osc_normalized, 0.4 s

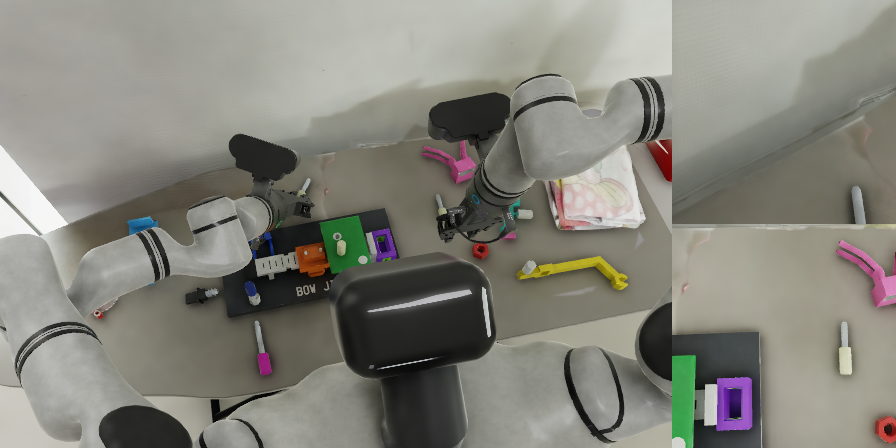R 281 -168 132, 17 1 -98, 3 -100 0, 29. L 454 49 16, 54 -35 -77, -54 -84 0, 12. Camera -61 85 870, 47 -9 -88, -20 -98 0

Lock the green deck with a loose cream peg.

[0.000, 0.000, 0.000, 0.000, 0.000, 0.000, 0.09, -0.017, -0.005, 0.071, -0.004, 0.025, -0.010, 1.00]
